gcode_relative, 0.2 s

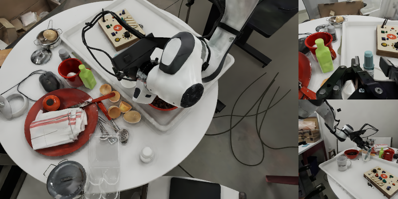R 698 -9 123, 0 -90 -44, -100 0 0, 46. Camera 920 393 684, -31 -34 -89, -75 66 0

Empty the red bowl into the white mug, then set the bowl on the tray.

G91 G1 X0.0 Y5.4 Z1.9 A0.0 B0.0 C0.0 S45.1
